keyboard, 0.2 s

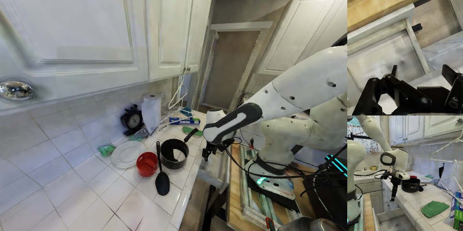R 290 565 418, 14 98 -16, -79 1 -61, 88. Camera 584, 4 51 86, 100 -7 0

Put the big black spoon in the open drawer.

> a19 r2 s20 e1
